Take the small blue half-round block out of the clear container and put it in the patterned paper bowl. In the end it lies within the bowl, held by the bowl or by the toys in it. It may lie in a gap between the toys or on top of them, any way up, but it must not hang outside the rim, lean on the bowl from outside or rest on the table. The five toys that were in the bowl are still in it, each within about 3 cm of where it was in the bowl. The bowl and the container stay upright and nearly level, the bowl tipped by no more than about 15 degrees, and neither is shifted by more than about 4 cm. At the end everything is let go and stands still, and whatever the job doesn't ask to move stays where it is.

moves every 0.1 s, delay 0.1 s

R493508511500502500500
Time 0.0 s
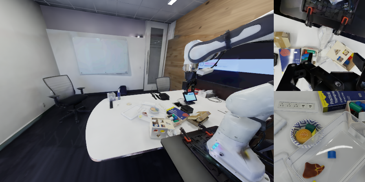C521 R607558387517598492414510450088e648469286

R487516521500504501500
R476529538499507501500
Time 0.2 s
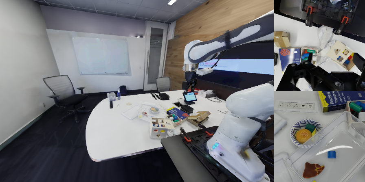C521 R606558388516598492414510450088e647468287

R469539551498510501500
R463545560497512501464
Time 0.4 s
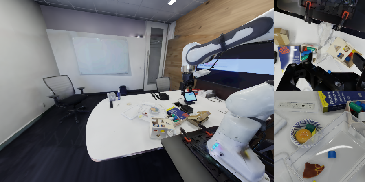C521 R604561391515599493413510451088e646467290

R460548566496513501464
R458550568496513501466
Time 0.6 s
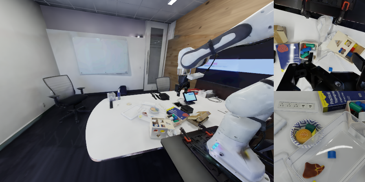C521 R600567398514599494411509455087e642462300

R457552569496513502477
R457553568496513502486
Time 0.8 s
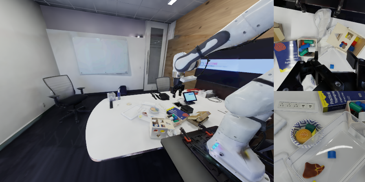C521 R594576409512599492408508461062e635458317

R457554568497513501500
R458555567497513501500
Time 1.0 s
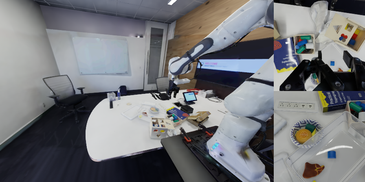C521 R589583418510599490406506467053e630458331

R459557567498512501500
R461559567498512501500
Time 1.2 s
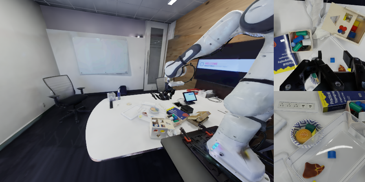C521 R583591426508599489404504472053e625460344

R463561566499512501500
R465564565499512501500
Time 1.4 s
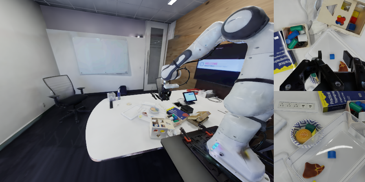C521 R578599434506599488403503478053e621465356

R467566563499512501500
R470569560499512500500
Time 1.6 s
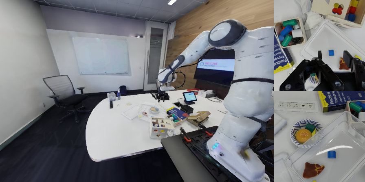C521 R573608442504599487401501483053e618471367

R472571557500512500500
R475568549500511500500
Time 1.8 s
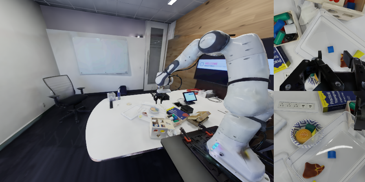C521 R569617449502599486401500489053e615478377

R478565542500509500500
R483556533501506499500
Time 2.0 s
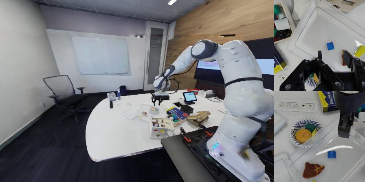C521 R566627455500599485400499494053e612487384

R486548527501504499500
R490538521501502499500
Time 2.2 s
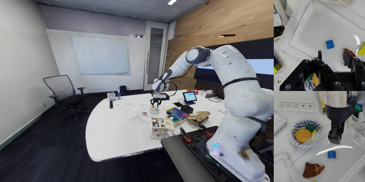C521 R565636458499599485400499496053e610494389

R492530517
R495522514
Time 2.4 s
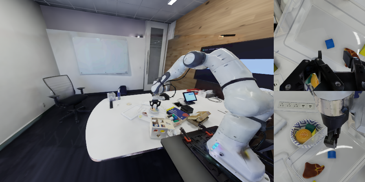C521 R563642460499599484400498497053e609499392

R497517512
R498510511
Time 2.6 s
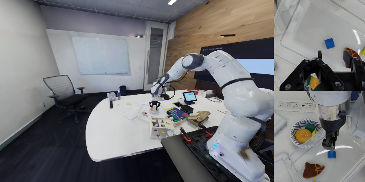C521 R563645461499599484400498497053e608501393

R498505510
R499502509
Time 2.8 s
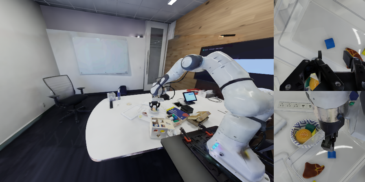C521 R563646461499599484400498497053e608503394

R499501508
R500501507
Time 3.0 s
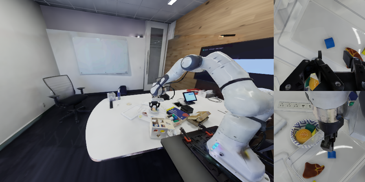C521 R562646462499599485400498497053e608503394

R500501506
R500502504
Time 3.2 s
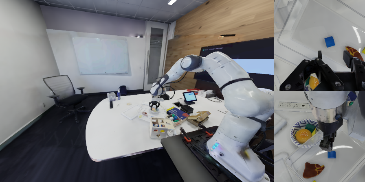C521 R562646462499599485400498497053e607503394

R500501502
hold
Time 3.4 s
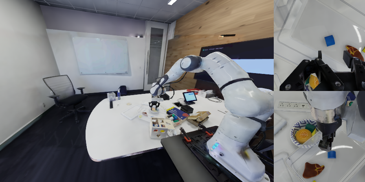C521 R562647463500599486400499498053e607504394

hold
R501499499
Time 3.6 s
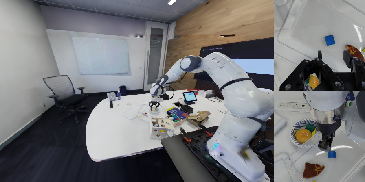C521 R562647464500599486400499498053e606504394

R501499498
R501499498
R501499498
R501499498
R501499498
R501499498
R501499498
R501499498
hold
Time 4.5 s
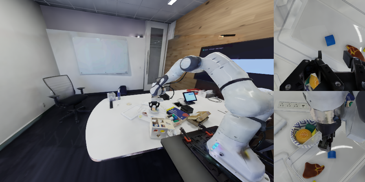C521 R562647463500599486400500498053e606504394

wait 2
R498508495503495500500
R495518490505489501500
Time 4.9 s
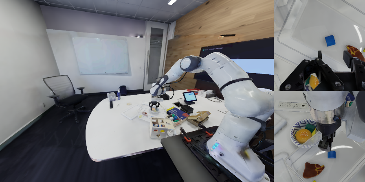C521 R562647463500599486400500497053e606504394

R493528488508484502500
R492536488509480503500
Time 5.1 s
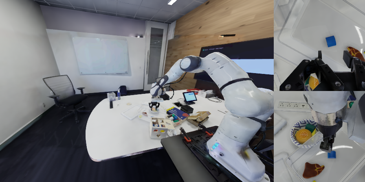C521 R563648463502599487400501495053e606504394

R494540490510478504500
R496540495510478504500
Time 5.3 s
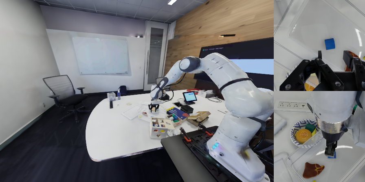C521 R561652461502599490401501487053e605506394

R498530499508483503500
R499525501506489503500
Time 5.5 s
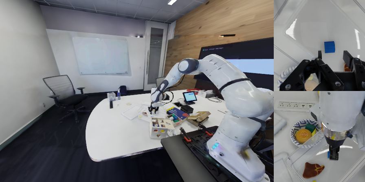C521 R560658459502600494403501477053e604508395

R498521503504493502500
R498519504503495502500
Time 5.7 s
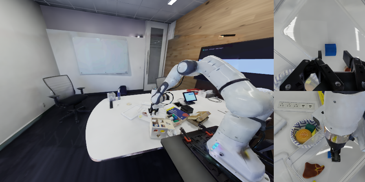C521 R561663458502600497404501471053e603511396

R497518505503496502500
R496517507503496502500
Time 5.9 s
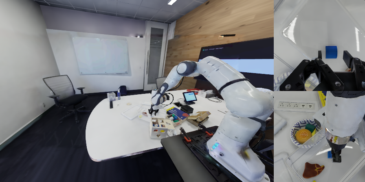C521 R561665457502600497404501471053e603512396

R495516507504497502500
R495516508504497502500
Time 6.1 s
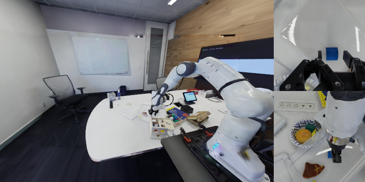C521 R561666457502600497405501470053e602513396

R495515507503497502500
R495515507503497502500
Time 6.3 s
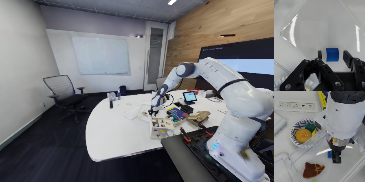C521 R561668457502600497405501470053e602515397

R495512508503497502500
R495510508503497502500
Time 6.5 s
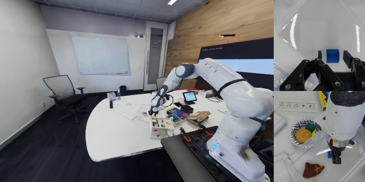C521 R561670457502600497405501470053e602516397

R495507508503497502500
R495505508503497502500
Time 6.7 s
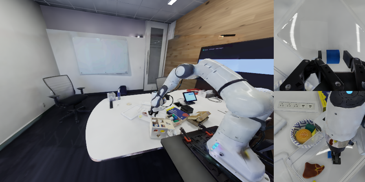C521 R561670457502600497405501470053e601517397

R495505507503497502500
R495505507503497502500
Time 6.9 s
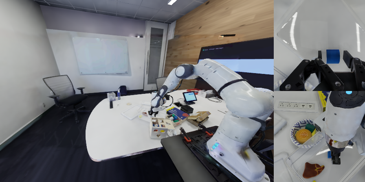C521 R561671457502600497405501470053e601517397

R496505505503497502500
R498504503
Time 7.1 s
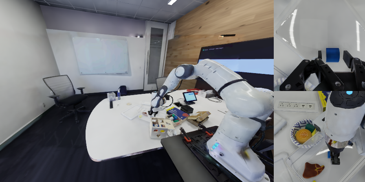C521 R560671458501600499405501468053e601518397

R499502502
hold
